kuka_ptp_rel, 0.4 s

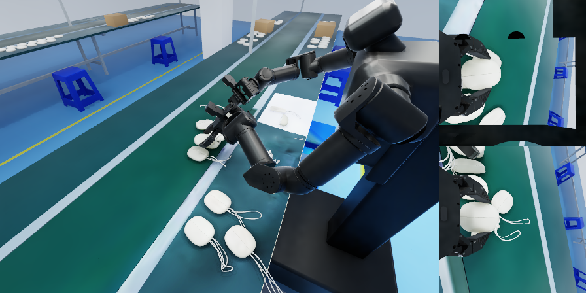R joints -54 -38 67 -93 -112 18 -65, 578 -140 63, 55 -2 -84, -18 -98 -10, 88. L joints -31 17 -38 -96 79 33 81, 572 101 63, 62 20 -76, 32 -95 1, 89. Camera 154 727 696, 34 -66 -67, -89 -46 0

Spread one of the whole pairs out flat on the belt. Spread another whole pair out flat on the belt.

R: PTP_REL {A1 -1.16, A2 -0.96, A3 -1.17, A4 -2.55, A5 -2.29, A6 0.88, A7 -2.70}
R: GRIP(46.8)
L: PTP_REL {A1 -0.79, A2 0.00, A3 1.25, A4 -2.69, A5 2.71, A6 1.93, A7 3.63}
L: GRIP(47.4)
